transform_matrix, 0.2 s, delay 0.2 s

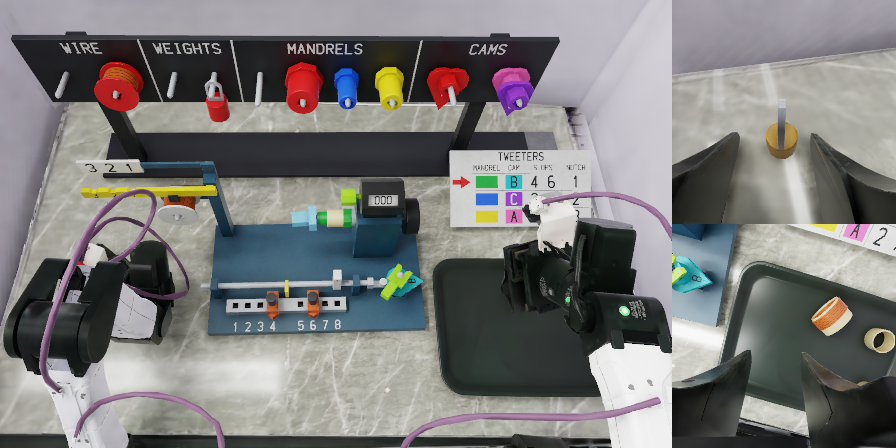R 268 -305 191, 62 17 -76, 27 -96 1, 47. L 329 446 25, 23 97 -10, 97 -23 -1, 66. Camera -24 5 951, 46 -3 -89, -2 -100 3
right matrix: 0.734 0.273 0.622 0.268 0.212 -0.962 0.172 -0.305 0.645 0.006 -0.764 0.191; gripper: 0.047
left matrix: 0.030 0.972 0.233 0.329 0.097 -0.235 0.967 0.446 0.995 -0.007 -0.101 0.025; gripper: 0.066

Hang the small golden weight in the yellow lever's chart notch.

right matrix: 0.734 0.273 0.621 0.268 0.212 -0.962 0.173 -0.305 0.645 0.005 -0.764 0.191; gripper: 0.046
left matrix: 0.035 0.962 0.271 0.335 0.116 -0.274 0.955 0.445 0.993 -0.002 -0.121 0.021; gripper: 0.067
